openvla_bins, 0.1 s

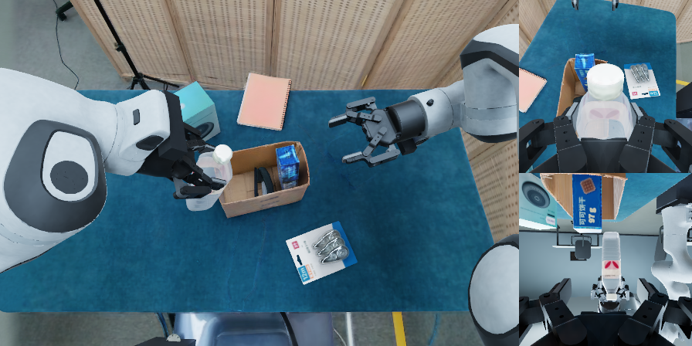R 165 -67 605, -95 29 10, 23 90 -37, 77. L -81 -10 532, 61 18 77, 23 89 -39, 55. Camera 830, 0 -38 -92

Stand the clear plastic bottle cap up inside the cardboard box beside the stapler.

128 128 128 128 128 128 229 128 125 130 130 133 126 46
